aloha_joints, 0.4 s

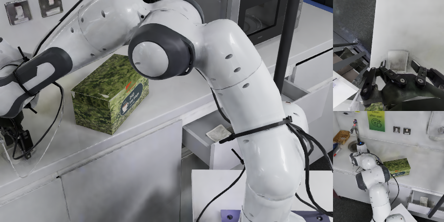R joints -18 33 1 -93 0 126 113, 205 658 6, 0 0 -100, 64 77 0, 87. Camera -651 217 784, 81 2 -59, 3 -100 0
[-0.315, 0.584, 0.014, -1.621, -0.008, 2.206, 1.964, 0.99]

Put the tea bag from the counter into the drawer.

[-0.314, 0.582, 0.015, -1.622, -0.008, 2.204, 1.964, 0.95]
